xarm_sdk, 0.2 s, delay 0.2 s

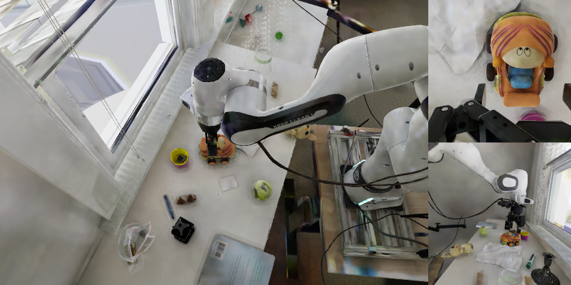R 572 -30 78, 0 0 -100, -13 99 0, 87. Camera 533 399 915, 3 -45 -89, -100 -7 0
arm.set_servo_cartesian([571.7, -29.6, 78.3, -179.9, 0.0, -172.3])
arm.set_gripper_position(848)

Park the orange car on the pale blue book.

arm.set_servo_cartesian([570.1, -29.1, 40.5, -179.9, 0.0, -171.1])
arm.set_gripper_position(850)
